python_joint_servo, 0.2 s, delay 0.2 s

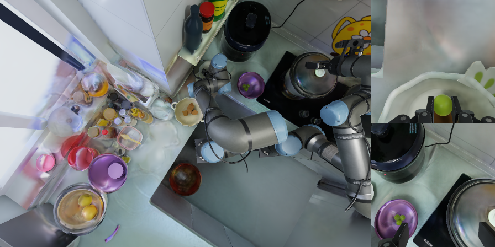R joints -73 -55 -112 -77 83 15, 378 -272 428, 48 0 -88, 0 -100 0, 88. L joints -81 -99 -126 -40 90 218, 476 158 60, 6 4 -100, 48 87 6, 24. Camera 79 353 1202, 10 -1 -100, -9 -100 0
right.servo_j([-1.282, -0.957, -1.946, -1.352, 1.447, 0.255])
right.gripper.move(0.088)
left.servo_j([-1.410, -1.735, -2.206, -0.696, 1.573, 3.812])
left.gripper.move(0.024)

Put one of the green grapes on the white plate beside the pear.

left.servo_j([-1.401, -1.808, -2.221, -0.601, 1.566, 3.891])
left.gripper.move(0.023)
